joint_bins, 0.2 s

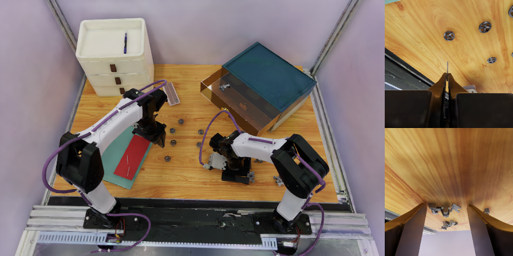R joints 44 100 54 -54 7 -36, 180 -195 11, -3 -22 -98, 99 -17 0, 61. L joints -27 96 80 -73 0 -87, 251 140 125, 1 0 -100, 86 -50 1, 0. Camera -164 1 957, 51 2 -86, 3 -100 -1

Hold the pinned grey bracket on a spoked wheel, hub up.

128 129 129 127 128 128 165 128 128 128 128 128 128 0
